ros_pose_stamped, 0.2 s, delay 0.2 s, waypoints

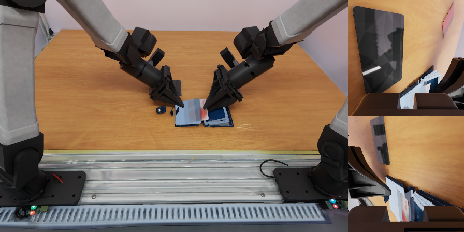R 221 -86 32, -3 73 -69, -7 -69 -72, 12. L 250 -10 18, -4 -79 -61, 4 -61 79, 0. Camera -196 31 425, 70 -3 -71, -3 -100 2
right_pose: {position: {x: 0.2210, y: -0.0860, z: 0.0319}, orientation: {x: -0.918, y: 0.026, z: 0.026, w: 0.395}}
right_gripper: {position: 0.0124}
left_pose: {position: {x: 0.2504, y: -0.0100, z: 0.0181}, orientation: {x: 0.898, y: 0.008, z: -0.027, w: 0.440}}
left_gripper: {position: 0.0001}

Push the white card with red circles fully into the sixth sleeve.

right_pose: {position: {x: 0.2313, y: -0.0939, z: 0.0367}, orientation: {x: -0.926, y: 0.016, z: 0.007, w: 0.378}}
right_gripper: {position: 0.0137}
left_pose: {position: {x: 0.2484, y: -0.0080, z: 0.0111}, orientation: {x: 0.905, y: 0.010, z: -0.027, w: 0.425}}
left_gripper: {position: 0.0017}
